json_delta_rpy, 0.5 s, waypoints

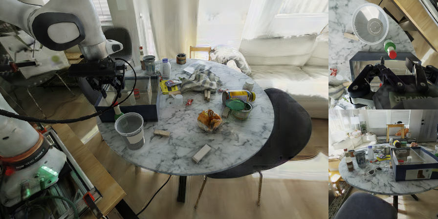R 329 -65 214, 1 0 -100, -66 75 0, 56. Camera 125 -572 576, 52 52 -68, 67 -74 -6

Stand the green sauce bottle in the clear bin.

{"arm": {"position": {"x": -2.5, "y": -1.8, "z": -63.1}, "rotation": {"roll": -0.2, "pitch": 0.1, "yaw": 0.0}}}
